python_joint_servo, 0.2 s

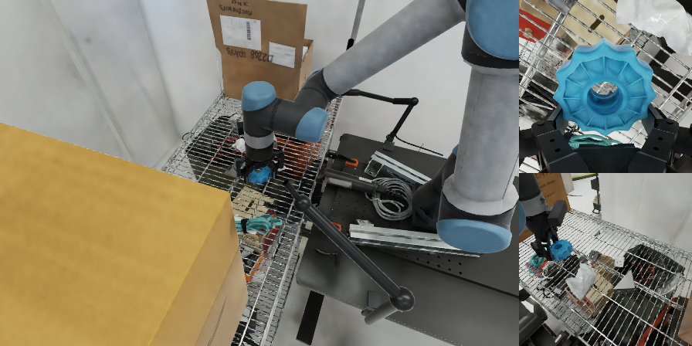R joints -187 -71 120 -139 -90 50, 507 69 114, -1 0 -100, -84 -54 0, 70. Camera 325 573 770, 22 -61 -77, -95 -33 -1
arm.servo_j([-3.272, -1.239, 2.098, -2.428, -1.569, 0.873])
arm.gripper.move(0.070)

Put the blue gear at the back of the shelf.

arm.servo_j([-3.273, -1.242, 2.099, -2.430, -1.569, 0.873])
arm.gripper.move(0.030)
